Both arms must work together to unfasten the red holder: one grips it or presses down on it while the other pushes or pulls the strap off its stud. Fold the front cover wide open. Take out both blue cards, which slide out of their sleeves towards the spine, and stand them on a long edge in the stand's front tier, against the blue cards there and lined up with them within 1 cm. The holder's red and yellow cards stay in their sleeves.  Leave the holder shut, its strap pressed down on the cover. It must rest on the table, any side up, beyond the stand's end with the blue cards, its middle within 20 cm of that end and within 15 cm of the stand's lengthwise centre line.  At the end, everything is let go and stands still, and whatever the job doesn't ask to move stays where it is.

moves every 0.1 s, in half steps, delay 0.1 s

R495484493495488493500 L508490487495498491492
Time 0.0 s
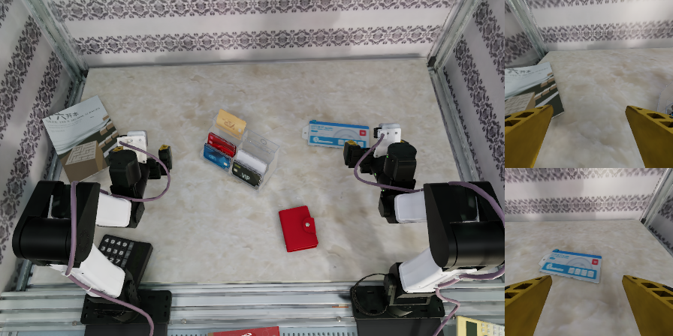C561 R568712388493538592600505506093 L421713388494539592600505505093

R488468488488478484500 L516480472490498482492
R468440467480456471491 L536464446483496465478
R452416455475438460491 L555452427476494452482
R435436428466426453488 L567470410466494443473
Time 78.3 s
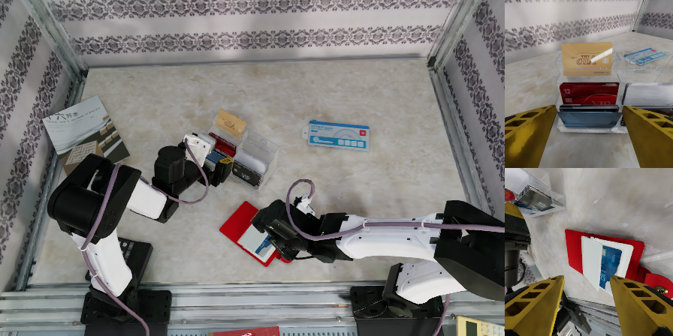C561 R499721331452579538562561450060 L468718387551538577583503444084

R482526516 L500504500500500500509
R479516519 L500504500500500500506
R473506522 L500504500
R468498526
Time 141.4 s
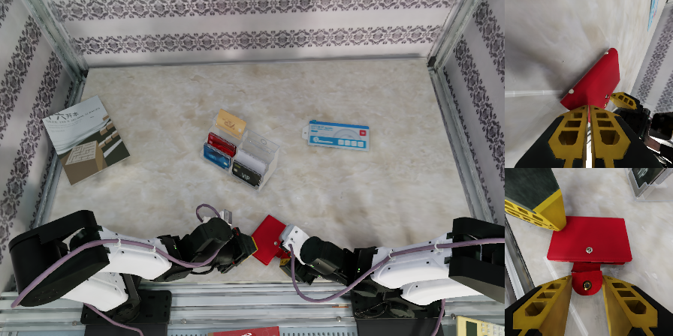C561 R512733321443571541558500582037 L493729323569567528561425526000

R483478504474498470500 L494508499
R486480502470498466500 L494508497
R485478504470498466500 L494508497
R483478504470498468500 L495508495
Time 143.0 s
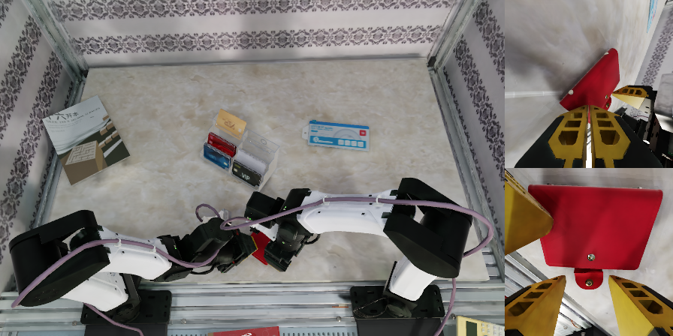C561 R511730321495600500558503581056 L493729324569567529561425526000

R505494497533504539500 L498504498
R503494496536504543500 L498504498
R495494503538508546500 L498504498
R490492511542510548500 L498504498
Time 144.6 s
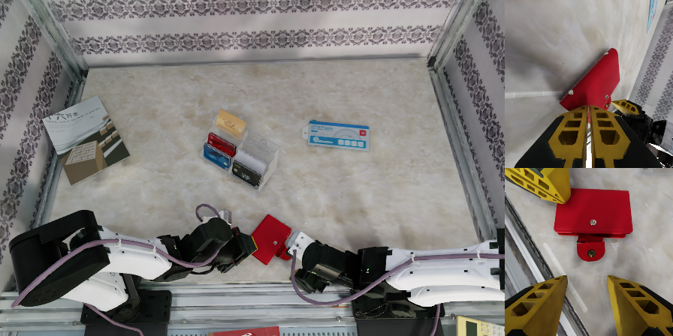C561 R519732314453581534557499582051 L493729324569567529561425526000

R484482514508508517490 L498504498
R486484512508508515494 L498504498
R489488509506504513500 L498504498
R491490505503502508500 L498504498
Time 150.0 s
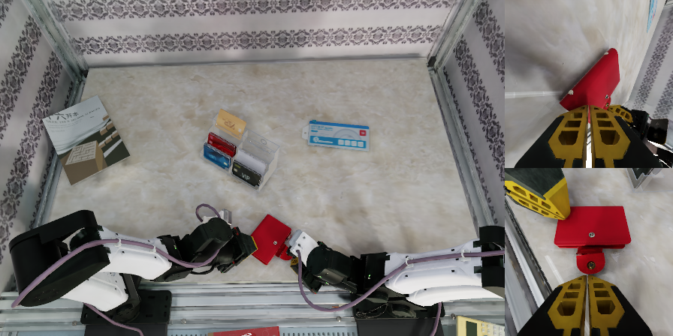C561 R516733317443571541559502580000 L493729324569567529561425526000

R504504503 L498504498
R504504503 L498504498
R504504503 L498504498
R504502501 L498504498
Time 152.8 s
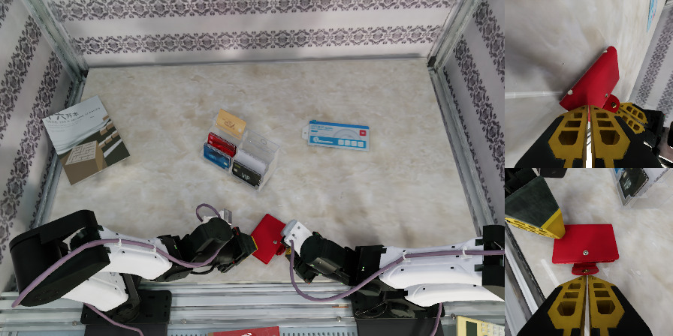C561 R513728322445570545562498578000 L493729324569567529562425526000

R493498495 L498502498
R497500495 L499502496
L498502498
L498502498
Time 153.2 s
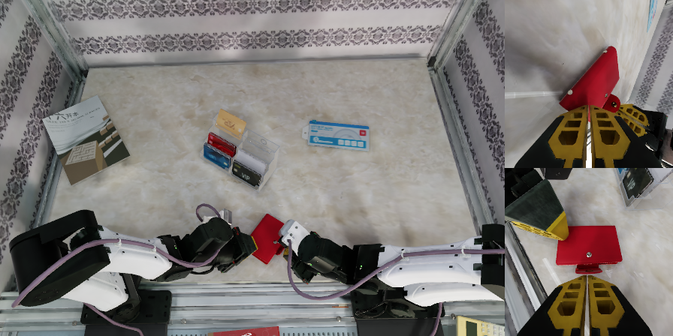C561 R512727321445571543561499579000 L493729324569567529562425526000

L498502498
L498502498
L498502498
R492498511500498502500 L498502498
R487500520500496502500 L498502498
R483498522 L498502498
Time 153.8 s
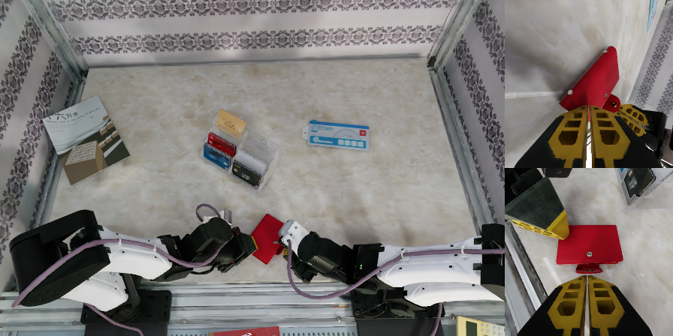C561 R512728322445572542561499579000 L493729324569567529562425526000

R473490516505494509500 L498502498
R468480514507494511500 L498502498
R468474514506496513500 L499502496
R465474517504498513500 L498502498
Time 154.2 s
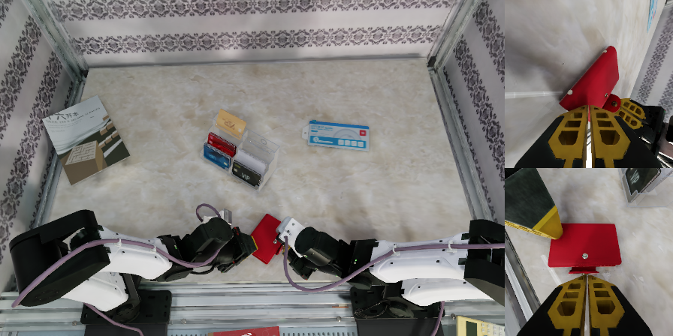C561 R512729324447574541560498580000 L493729324569567529562426526000

R463476519504500513500 L498502498
R461482517504500513500 L499502496
R464488515504500515500 L499502496
R470492512504498515500 L498502498
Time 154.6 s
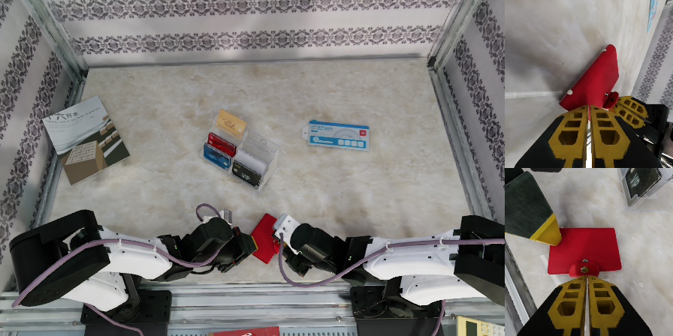C561 R509729325447574542560497580000 L493729324569567529562426526000

R477496509504498513500 L498502498
R481498509504500513500 L498502498
R481500509504500513500 L498502498
R479498509504500515500 L498502498
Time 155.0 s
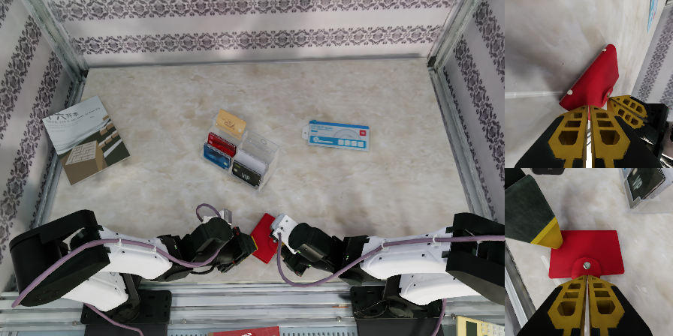C561 R508729325447574541559498580000 L493729324569567529562426526000

R481496509504500515500 L498502498
R481496509504500515500 L498502498
R500500500500500500500 L499502496
L498502498
R500488500 L498502498
R500490500 L498502498
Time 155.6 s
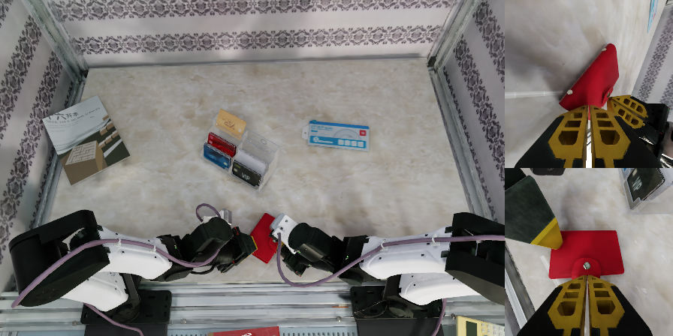C561 R508729326447574542559497581000 L493729324569567529562426526000

R500492498
R500494498 L498502498
R500496498
R500494500
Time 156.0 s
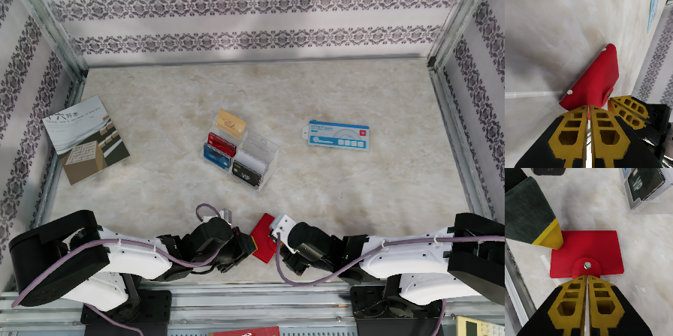C561 R508729325447574541559497581000 L493729324569567529562426526000

R500494500 L498502498
R500494500 L498502498
hold
hold
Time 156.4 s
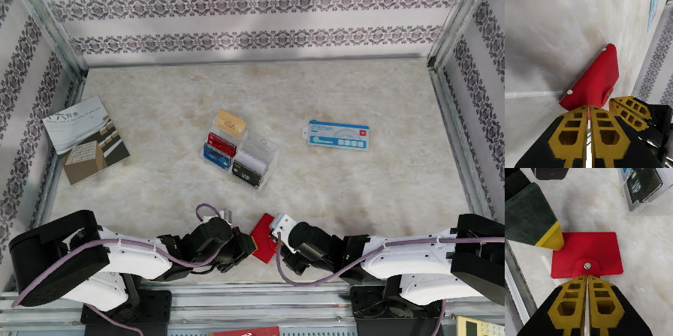C561 R508728326446574541559497581000 L493729324569567529562426526000

L498502498
L498502498
R497494504499498506500
R491486509501496510500
R484488514501496510500 L498502498
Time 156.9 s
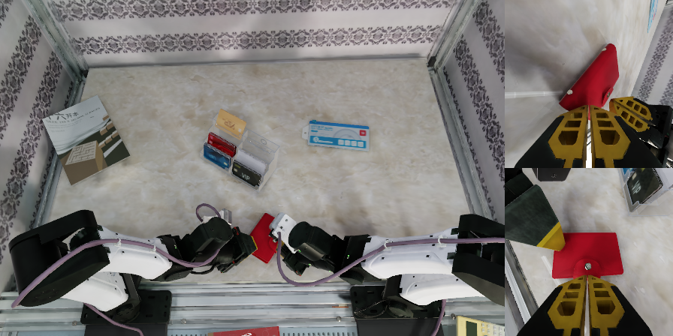C561 R508728326446573541559498581000 L493729324569567529562426526000

R478492515501498508500
R472492514503498506500 L498502498
R472498512503498505500
R476502511503498506500
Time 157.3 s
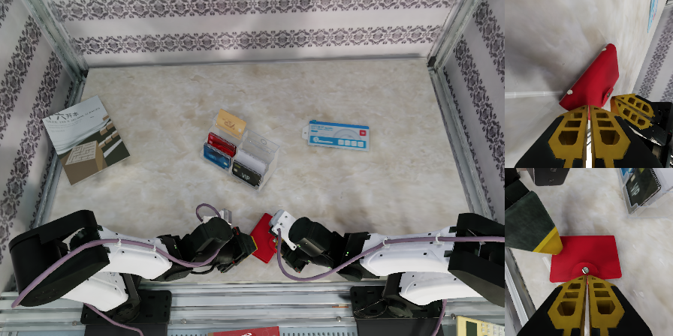C561 R507728327445573540559499581000 L493729324569567529562426526000

R481502509503498506500
R485508508503498506500 L498502498
R485514508503498506500
R485512508503498506500
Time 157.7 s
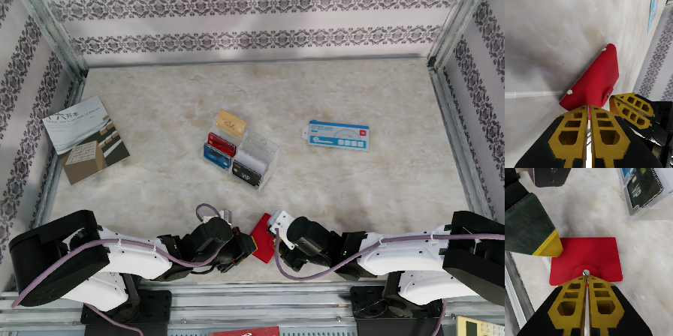C561 R507728327445573541558499581000 L493729324569567529562426526000

R500500500500500500500 L498502498
R500500500 L498502498
R498488502 L498502498
R498490502
R498492502
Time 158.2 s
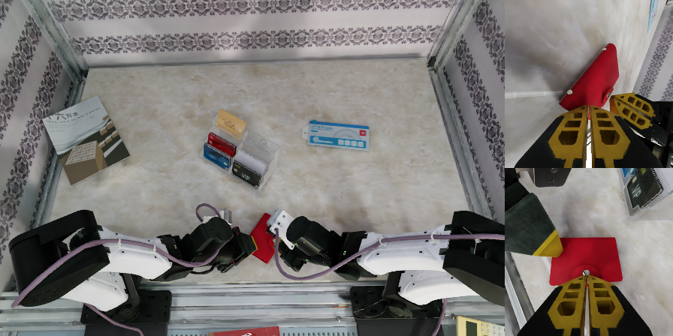C561 R506728327445573540558499581000 L493729324569567529562426526000

R498496502
hold
hold
R498496502
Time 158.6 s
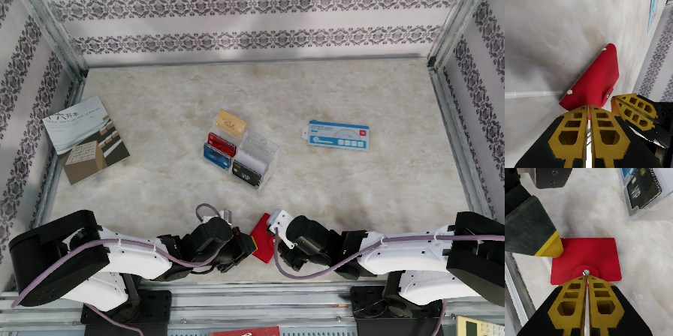C561 R507727327446574540558499581000 L493729324569567529562426526000

R498496502 L498502498
L498502498
hold
L498502498
hold
R500484500 L498478498
R500470500 L498452498
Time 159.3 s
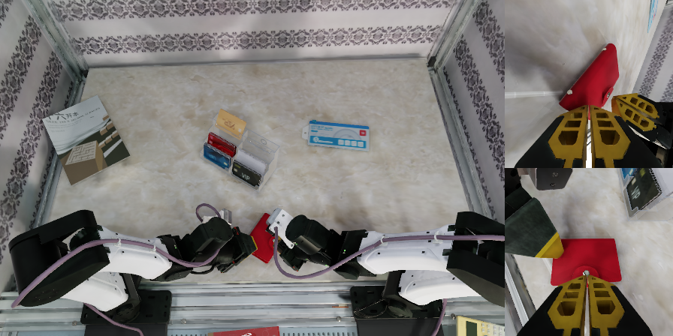C561 R506727327446574540558499581000 L493729324568567529562426526000

R514458502500508502509 L500452498503512510500
R532458504498514500509 L510452503506524515500
R559466510493524493520 L527450512510532514500
R578472517489532490514 L533448513513536510500
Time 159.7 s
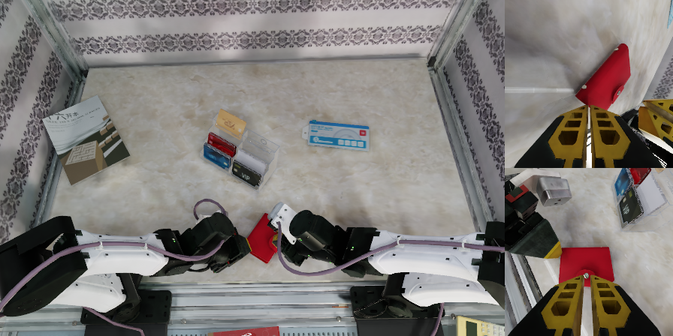C561 R507718328443570542559500580010 L488729323558578523574438526000

R584476522489536488507 L537450511514536504500
R591484525488538486515 L541452512514536504514
R595488527488540484515 L542452514514536502507
R593490527488538486508 L546448517514534500500
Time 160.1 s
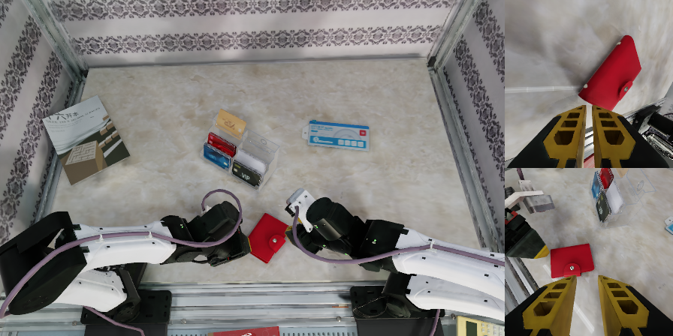C561 R517710332450572548571503570031 L487728322548587514585450515007

R591490527488536486515 L548448519514534498510
R591490529488536488515 L548450521514534500515
R583492526487532490508 L548452521514532498508
R580492523487530492511 L547454523514532498515
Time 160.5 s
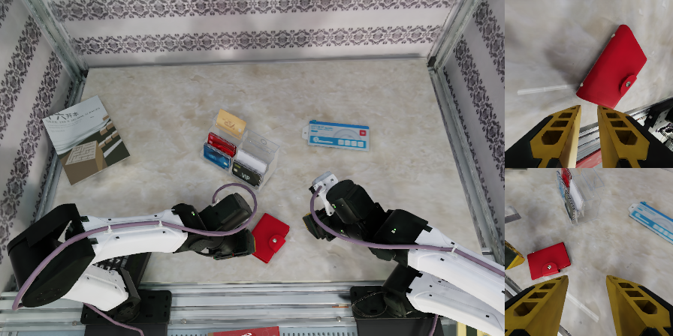C561 R531706339464575555585502553049 L488727322539592507592461502019

R578490523487526492510 L548458521514534500515
R572490522489524492506 L547460523514532500508
R569490524489522492500 L549460523514532500516
R560494520489518492500 L547464523514530498515
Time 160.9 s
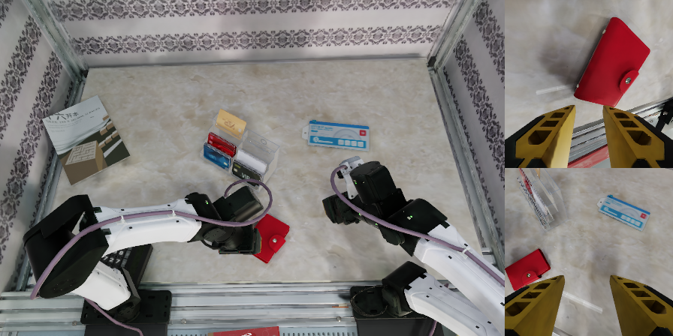C561 R543703345475578558593502537059 L488726323531595502595470490033

R554496520489516494500 L547466523515528496508
R540500514491512495500 L545468522515524494500
R523508505490504497500 L545468522516518490500
R518508504490504497500 L547468525518518490515
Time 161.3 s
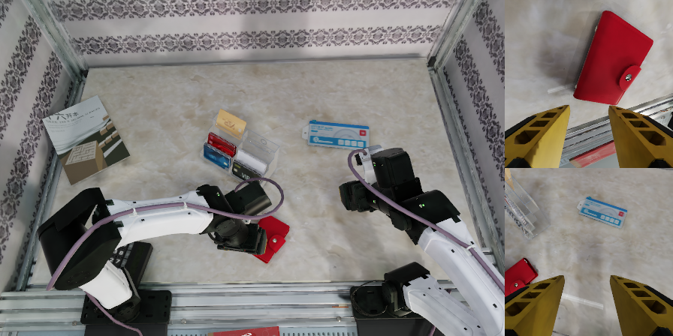C561 R554700349485579559597501523060 L489725323522598497595478478048

R517506506492504497500 L549470525517520492515
R519502509494504497500 L551472527517520492508
R517504508494504497500 L551472525517520492500
R513506506492504497500 L549474523518518490500
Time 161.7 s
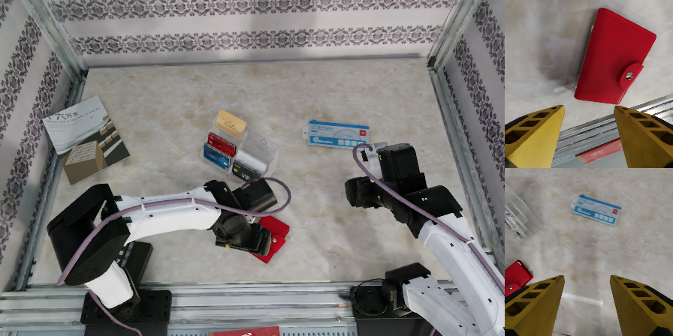C561 R558699351488580558598501519060 L489725323516599495594483472063

R509506505492502499500 L549474523518516488500
R504508503494500499500 L549476523519524497516
R502508500 L551478523520534505516
R498510498 L551482523521542511523
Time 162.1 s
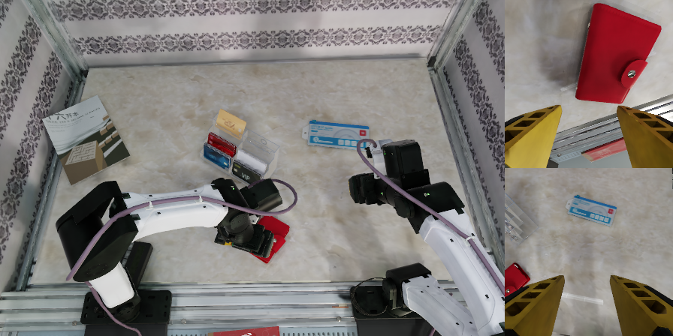C561 R559699352489581558599501517060 L489725323509599495593489464074

R498510498 L545484522518544515515
R498510498 L536484519517532506508
R498510498 L533482521516522498500
R498510498 L532480519516512490500
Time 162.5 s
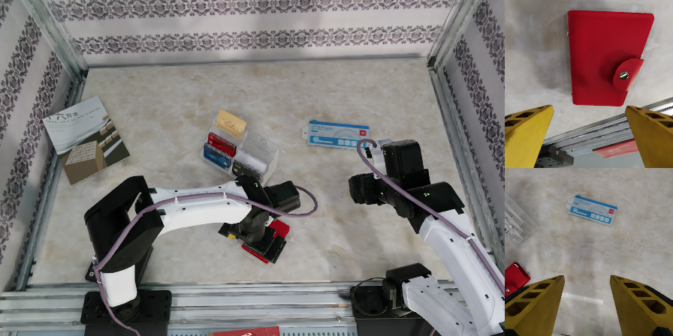C561 R559699352489581557598501518060 L491726324496600495586501449092

R498508498 L540480520514508486500
R498504498 L546480520514508484500
R498502500 L548480521515506482500
R500502500 L544484518512504484500
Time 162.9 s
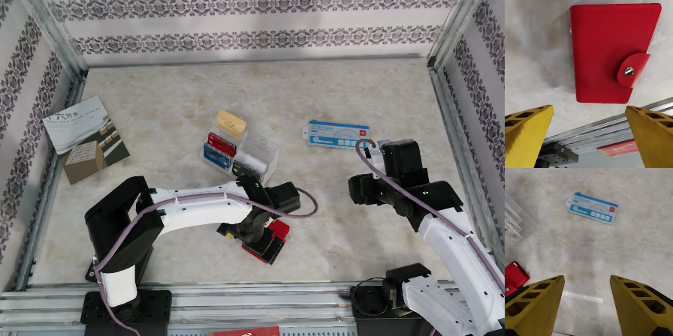C561 R559700352489582556598501518060 L490725324494600497584503446092

L534490515510502485500
L528492514508502487500
L521494511505500491500
L513494506503500492500
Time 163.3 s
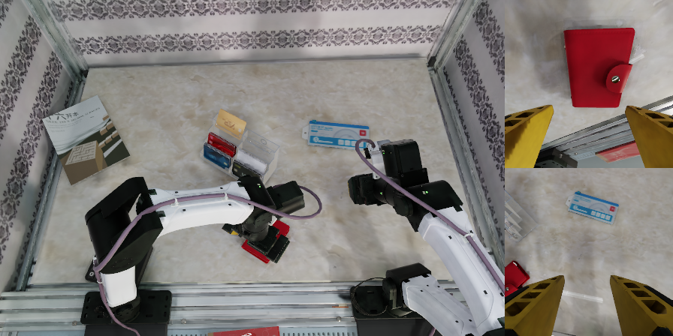C561 R559700352489582556598501518060 L494724326498600500583502444092

L508494503
L502496500
L500496498
L498496498
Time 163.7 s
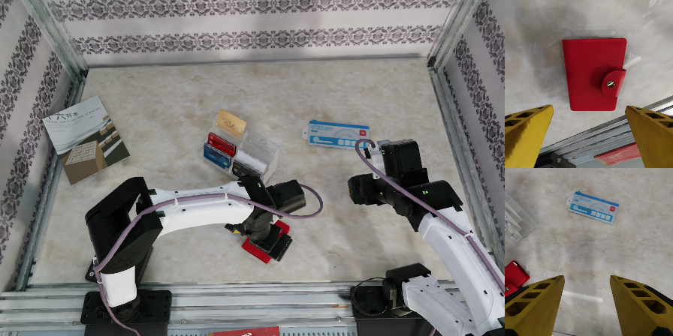C561 R559700352489582556598501518060 L495724326501600502583500444092

L498496498
L498496498
L498496498
L498496498
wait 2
L496502497
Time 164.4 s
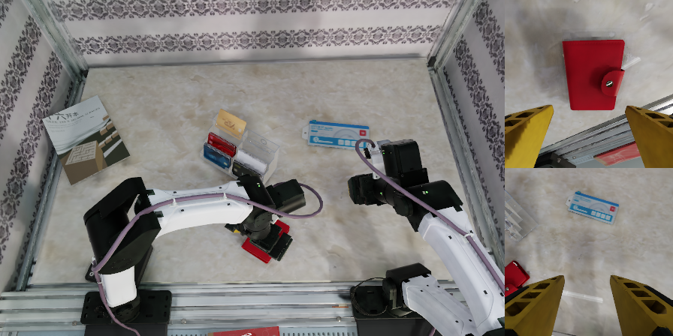C561 R559700352489582556598501518060 L496724326502600502583500444092

L496502497
L499514496
L499522494
L499530492
L497536490500498502500
L497532492
